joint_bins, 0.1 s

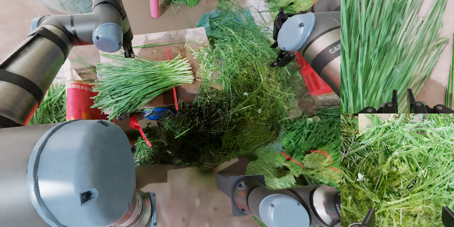R joints -86 -104 -96 -70 90 -72, 577 -393 181, 0 0 -100, 97 -23 0, 87. L joints -86 -116 -90 -64 88 -93, 648 211 109, 0 -3 -100, 99 12 0, 16. Camera 222 60 738, 22 -3 -98, -3 -100 2

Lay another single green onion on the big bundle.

128 128 128 128 128 128 255 129 118 139 128 129 130 46
